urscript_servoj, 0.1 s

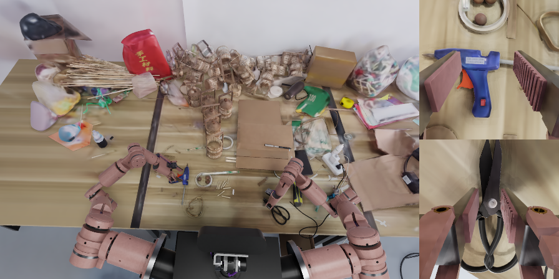R joints -55 73 62 -108 44 120 12, 299 -245 33, 0 0 -100, 72 -69 0, 22. L joints -115 -67 117 -113 -57 87 26, 414 232 98, 5 -50 -87, -100 -10 0, 51. Camera -119 39 1267, 55 4 -84, 5 -100 -1
servoj([-0.9607, 1.2703, 1.0816, -1.8787, 0.7672, 2.1029, 0.2075]) # right
rq_move(186) # right
servoj([-2.0093, -1.1623, 2.0456, -1.9790, -0.9961, 1.5250, 0.4456]) # left
rq_move(94) # left

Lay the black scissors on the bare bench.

servoj([-0.9441, 1.2714, 1.0953, -1.8955, 0.7841, 2.1266, 0.2187]) # right
rq_move(255) # right
rq_move(93) # left
